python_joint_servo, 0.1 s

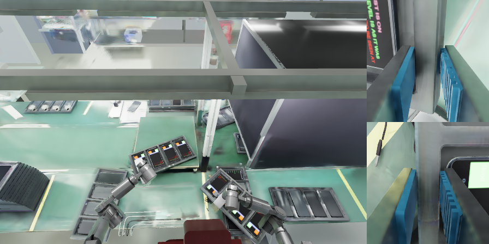R joints 151 -83 22 96 54 -104 -145, 368 -173 72, 14 5 -99, 64 -76 5, 16. L joints -137 -84 144 -83 -23 103 15, 526 282 120, 28 14 -95, -86 -40 -31, 18. Camera -55 68 1220, 69 -4 -72, -3 -100 2
right.servo_j([2.639, -1.441, 0.386, 1.669, 0.944, -1.811, -2.525])
right.gripper.move(0.016)
left.servo_j([-2.398, -1.472, 2.513, -1.440, -0.401, 1.801, 0.263])
left.gripper.move(0.018)

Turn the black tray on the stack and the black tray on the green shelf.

right.servo_j([2.629, -1.475, 0.420, 1.614, 0.907, -1.828, -2.507])
right.gripper.move(0.000)
left.servo_j([-2.383, -1.501, 2.513, -1.458, -0.378, 1.845, 0.169])
left.gripper.move(0.000)
